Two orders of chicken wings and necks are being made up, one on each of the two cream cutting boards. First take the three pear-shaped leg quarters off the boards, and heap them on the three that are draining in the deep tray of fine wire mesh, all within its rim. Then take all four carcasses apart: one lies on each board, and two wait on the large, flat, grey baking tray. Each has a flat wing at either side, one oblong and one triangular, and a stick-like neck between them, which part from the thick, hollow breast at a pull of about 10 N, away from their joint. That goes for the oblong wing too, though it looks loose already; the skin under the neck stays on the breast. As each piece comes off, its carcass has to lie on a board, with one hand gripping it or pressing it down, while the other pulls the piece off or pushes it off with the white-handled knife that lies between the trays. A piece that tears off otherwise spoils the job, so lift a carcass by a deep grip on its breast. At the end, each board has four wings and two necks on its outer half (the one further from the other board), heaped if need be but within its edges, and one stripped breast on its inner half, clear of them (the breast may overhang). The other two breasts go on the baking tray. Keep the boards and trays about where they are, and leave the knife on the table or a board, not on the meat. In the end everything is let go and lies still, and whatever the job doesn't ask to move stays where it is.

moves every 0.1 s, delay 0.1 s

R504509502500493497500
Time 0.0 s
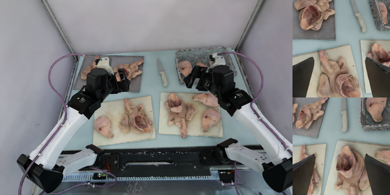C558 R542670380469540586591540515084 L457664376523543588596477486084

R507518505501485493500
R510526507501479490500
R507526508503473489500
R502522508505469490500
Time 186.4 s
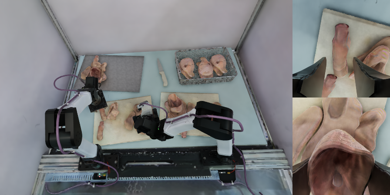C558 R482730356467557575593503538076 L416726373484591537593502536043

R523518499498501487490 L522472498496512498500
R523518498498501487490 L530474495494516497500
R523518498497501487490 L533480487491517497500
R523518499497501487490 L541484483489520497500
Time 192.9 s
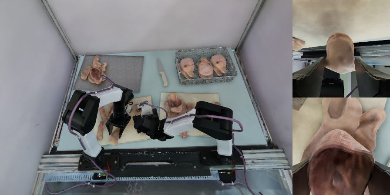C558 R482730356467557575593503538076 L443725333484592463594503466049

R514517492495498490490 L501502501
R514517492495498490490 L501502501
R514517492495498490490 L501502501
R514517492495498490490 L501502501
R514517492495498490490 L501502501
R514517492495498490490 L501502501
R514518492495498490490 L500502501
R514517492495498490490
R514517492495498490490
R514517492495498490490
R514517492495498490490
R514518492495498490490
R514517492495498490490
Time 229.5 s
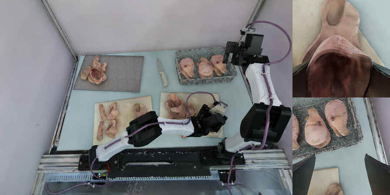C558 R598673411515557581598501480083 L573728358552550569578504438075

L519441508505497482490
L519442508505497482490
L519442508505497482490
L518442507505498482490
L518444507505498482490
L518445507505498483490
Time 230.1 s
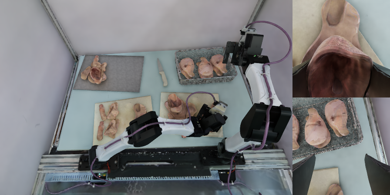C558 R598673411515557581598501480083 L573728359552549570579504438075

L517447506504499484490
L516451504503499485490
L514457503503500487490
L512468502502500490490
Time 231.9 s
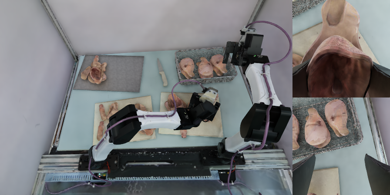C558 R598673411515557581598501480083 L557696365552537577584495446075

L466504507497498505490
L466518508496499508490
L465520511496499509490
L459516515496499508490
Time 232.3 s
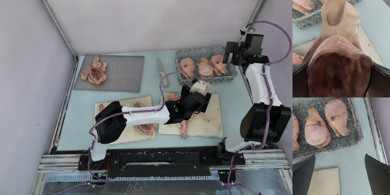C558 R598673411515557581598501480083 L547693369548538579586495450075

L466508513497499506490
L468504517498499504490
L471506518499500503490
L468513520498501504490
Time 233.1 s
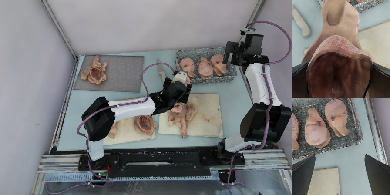C558 R598673411515557581598501480083 L527695383539543581591498458075

L481514518499502502490
L480513521
L481512522500503501490
L479513525500503501490
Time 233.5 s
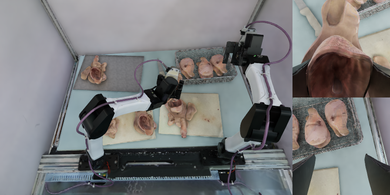C558 R598673411515557581598501480083 L518699392535546582592499461075

L484511519
L483513521500502501490
L483516521500503501490
L480519524500503501490
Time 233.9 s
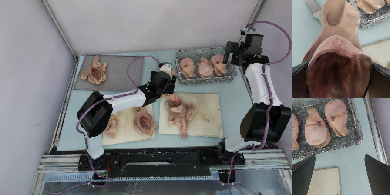C558 R598673411515557581598501480083 L510700400533546583593499464075

L484519519499503502490
L483522521499503503490
L484525522498503503490
L483528526498504502490
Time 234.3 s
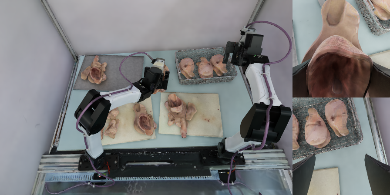C558 R598673411515557581598501480083 L502700407530545584594500467075

L487529521498504503490
L486533524497503503490
L486535525497503504490
L485536529497504503490
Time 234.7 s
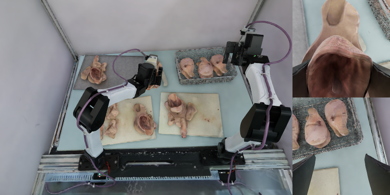C558 R598673411515557581598501480083 L493703415526546585595500470075

L490530524498504503490
L489525528499503502490
L490519530500504501490
L489518536501504500490
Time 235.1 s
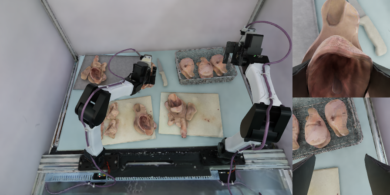C558 R598673411515557581598501480083 L485709422522550584596502473075

L493518529501504500490
L489522529500503501490
L488525529499504502490
L486525534498504502490
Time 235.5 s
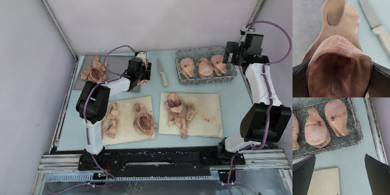C558 R598673411515557581598501480083 L477711430519549585597503476075

L490523528499504501490
L487524527498503502490
L486527526497503502490
L485529532497504502490
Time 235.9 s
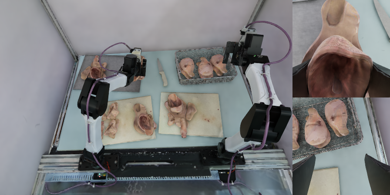C558 R598673411515557581598501480083 L470713438516548586598503479075

L490528524497504502490
L487537521496504502490
L488545519495504503490
L495543516495505502490
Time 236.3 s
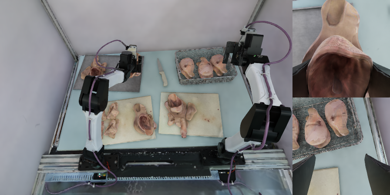C558 R598673411515557581598501480083 L463715447514548587598504482075

L500547511496506501490
L505547504497506501490
L510537502499507500490
L511536498497507500490
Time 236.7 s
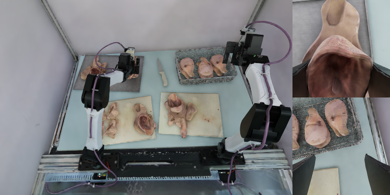C558 R598673411515557581598501480083 L459725450511551585598505483075

L510535494495507501490
L509536492494507501490
L508536492494506501490
L508539490493506501490
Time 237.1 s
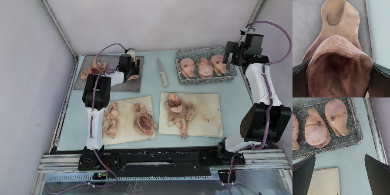C558 R598673411515557581598501480083 L460726450512552585598505483075

L507540489492506501490
L507541488492506502490
L507542486491506502490
L506543485490506502490
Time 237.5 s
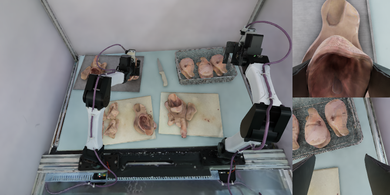C558 R598673411515557581598501480083 L460728450512553584598506483075

L506545484490506502490
L506544484490506502490
L506544484490506502490
L506543484490506502490
L506543484490506502490
L506543484490506502490
L506543484490506502490
L506542484490506502490
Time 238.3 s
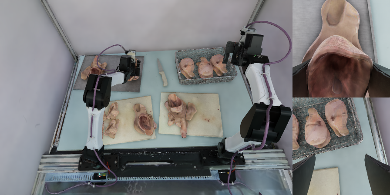C558 R598673411515557581598501480083 L460729450512553584598506482075

L505541483490505502490
L504539482489505502490
L502537481488504503490
L501537481488503503490
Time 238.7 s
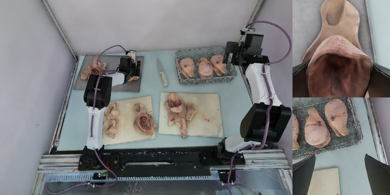C558 R598673411515557581598501480083 L460730451514551585598505481075

L501536481489503503490
L500536481489503503490
L500536481488503503514
L500536481488503503510
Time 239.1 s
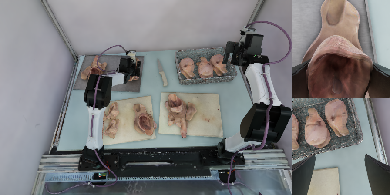C558 R598673411515557581598501480083 L460730451514551585598505480075

L500536481488503503509
L501536480488502502500
L501535480488501502500
L500535480487501502500
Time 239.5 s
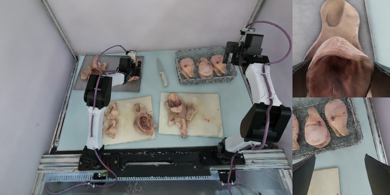C558 R598673411515557581598501480083 L460730451515551585598506479083

L500535480487501502500
L496518489493498501500
L492501498498496500500
L492501498491495501500
L492500497484495503500
L494499495478495504500
L493500492474495505500
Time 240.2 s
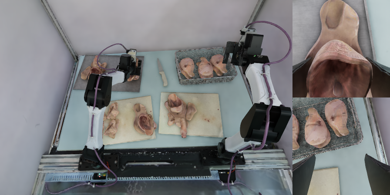C558 R598673411515557581598501480083 L461728453515556582597506478083

L492503487471495505500
L491506483469495506500
L490500481475495505500
L489493479480495504500
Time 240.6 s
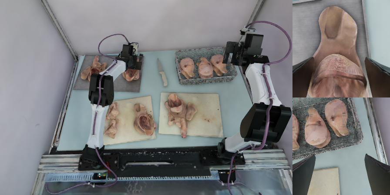C558 R598673411515557581598501480083 L462726456513568572597506477083

L489484478485495503500
L492473486490495502500
L492478490494495501500
L492488490494495501500
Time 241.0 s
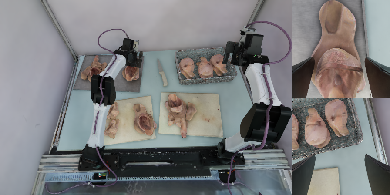C558 R598673411515557581598501480083 L462720455512575565597505476083

L491500487493495501500
L492500489494495501500
L492496493497495501500
L493494495498495500500
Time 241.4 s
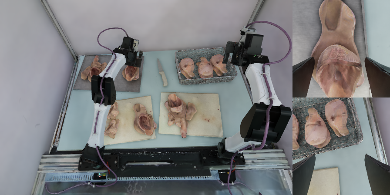C558 R598673411515557581598501480083 L462721453511578562597505476083

L493493497499495501500
L494492498500496501500
L495491500501497501500
L496493501
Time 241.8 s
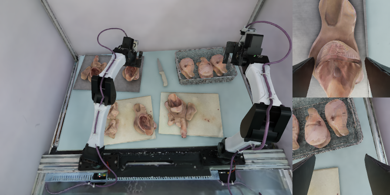C558 R598673411515557581598501480083 L461721451510579560598504479083

L497493501
L498493502
L499493502
L499493502
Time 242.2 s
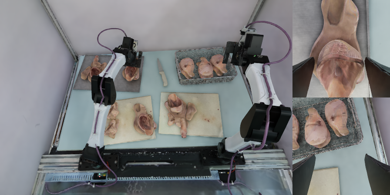C558 R598673411515557581598501480083 L461721451509579560598505480083

L499493502
L499493502
L499494502
L499494502
L499494502
L499494501
L499494501
L500494501
L500495501
L500497501
hold
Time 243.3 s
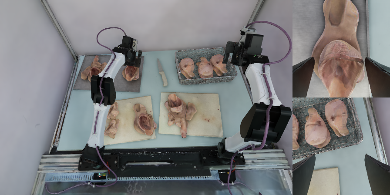C558 R598673411515557581598501480083 L460719451509579561598505480083

L501502500
L501503500
L501503500
L505490495501504501500
L508478490502508503500
L514476483501514506500
L521480475499520508500
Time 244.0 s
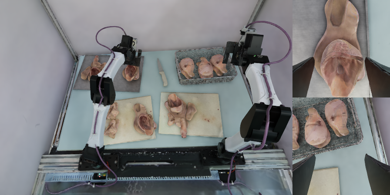C558 R598673411515557581598501480083 L460715451509577563597506478083

L526493469497524510500
L530508463494527512500
L531516461492529513500
L529515463493529513500
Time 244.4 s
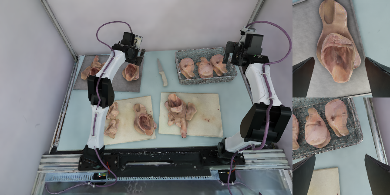C558 R598673411515557581598501480083 L465707446514577563591516461083

L527511464495529512500
L526508462495529512500
L527505463496529511500
L528504464496529511500
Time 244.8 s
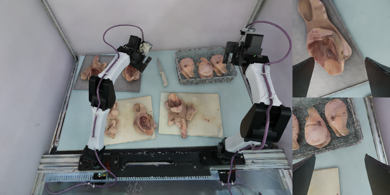C558 R598673411515557581598501480083 L473707436520580556574526437083

L528508463495529511500
L527511461494529512500
L526514460494529512500
L525514459493529512500
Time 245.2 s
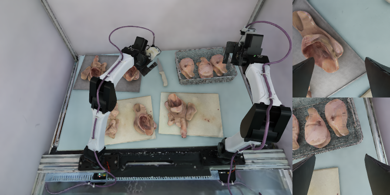C558 R598673411515557581598501480083 L481705429525582551553533422083

L524514459493529512500
L524513460494529512500
L523514459494529513500
L523515458493529513500
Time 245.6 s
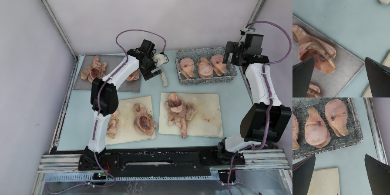C558 R598673411515557581598501480083 L489704421528585544528537411083

L523515458493529513500
L522516458493529513500
L521516458493529513500
L521515457493529513500
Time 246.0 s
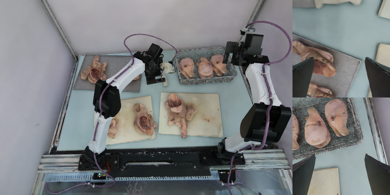C558 R598673411515557581598501480083 L495705414528588537504538408083

L521516457493529513500
L520516457493529513500
L520516458493528513500
L519516459494528514500
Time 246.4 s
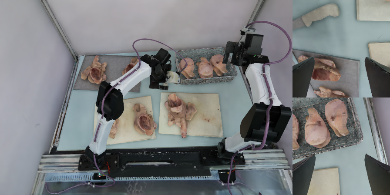C558 R598673411515557581598501480083 L503706405527592530476536410083

L519517460494528514500
L519517461494528514500
L518520462494528515500
L517523462494527516500
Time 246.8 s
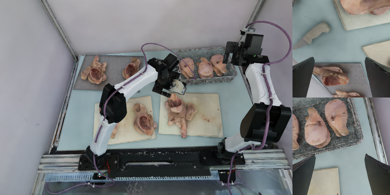C558 R598673411515557581598501480083 L510705396526594523451533419083

L516529462494527518500
L514535462493527519500
L513539462493527520500
L512540462493527521500
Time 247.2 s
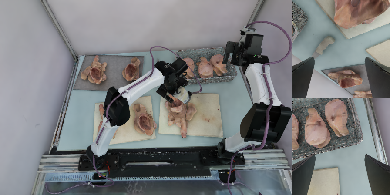C558 R598673411515557581598501480083 L519704386523596518428529437083

L511538464493526521500
L509535467494523519500
L504535470493520518500
L497534476493514516500
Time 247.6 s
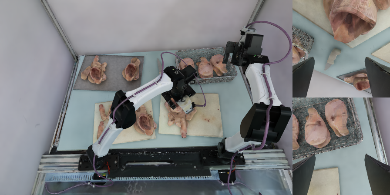C558 R598673411515557581598501480083 L525706380518597515414523454083

L496533480493511515500
L495533482494510515500
L496533480494510515500
L497534479493510515500
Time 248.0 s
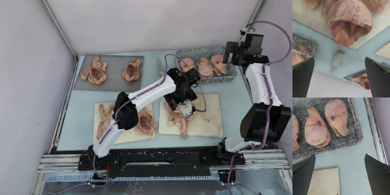C558 R598673411515557581598501480083 L527706377514598514409519463083

L497533478493510514500
L497533479493509514500
L495533480493508514500
L493533483493506513500
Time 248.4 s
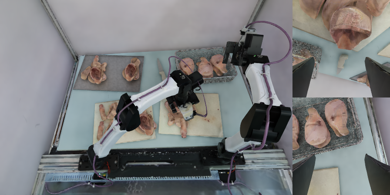C558 R598673411515557581598501480083 L529707374512598513406516470083

L492533486493504512500
L490532487493503512500
L490532487494503512500
L490532487494503512500
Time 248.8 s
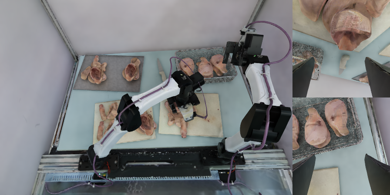C558 R598673411515557581598501480083 L530707373512599513405515472083

L491532488494502511500
L491530489494502510500
L493523491495501508500
L495512493497501505500
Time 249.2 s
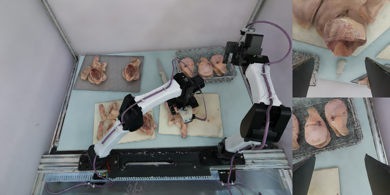C558 R598673411515557581598501480083 L528713372505599509404507473083

L497503496
L499498499
L500498500
L500497500
